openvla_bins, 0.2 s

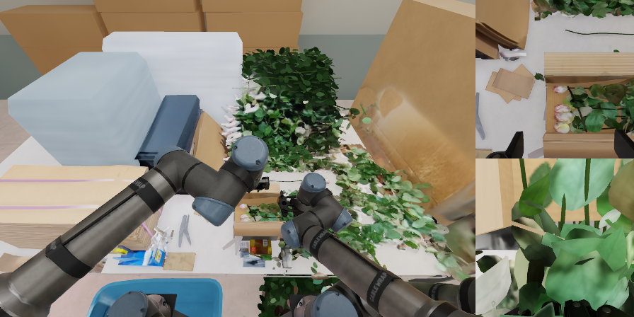R 262 291 889, 1 68 73, 2 -73 68, 5. L 25 108 683, 0 40 92, 100 -1 1, 87. Camera 947, 0 -68 -73

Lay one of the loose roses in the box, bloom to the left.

128 128 127 128 128 128 59 128 128 128 128 128 128 255
